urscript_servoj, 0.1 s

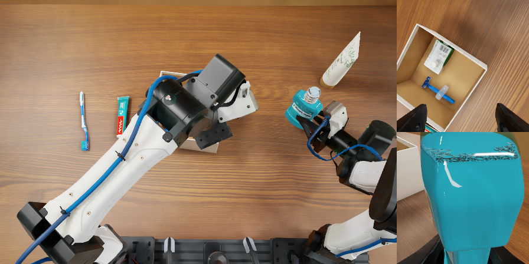R joints -24 103 24 46 -61 -28, 348 -243 90, 74 62 -27, 64 -77 -1, 31. L joints -43 93 98 -73 -3 26, 273 13 265, 31 -21 -93, -89 -41 -20, 60. Camera 31 37 927, 30 0 -95, 1 -100 0
servoj([-0.4115, 1.7897, 0.4106, 0.8105, -1.0652, -0.4911]) # right
rq_move(174) # right
servoj([-0.7574, 1.6164, 1.7090, -1.2812, -0.0596, 0.4533]) # left
rq_move(98) # left

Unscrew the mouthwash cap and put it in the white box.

servoj([-0.3543, 1.5686, 0.4622, 0.4274, -1.1920, -0.8286]) # right
rq_move(202) # right
servoj([-0.8607, 1.6822, 1.8699, -1.3208, -0.0594, 0.6071]) # left
rq_move(96) # left
